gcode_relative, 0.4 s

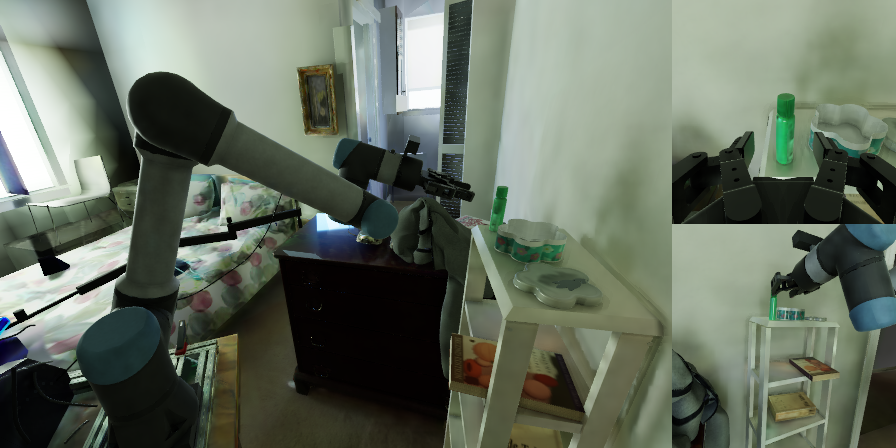R 713 62 348, 81 -47 -34, -51 -86 0, 53. Camera 272 -501 562, 22 90 -37, 96 -27 -9

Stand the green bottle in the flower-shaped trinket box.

G91 G1 X34.6 Y-21.1 Z-14.8
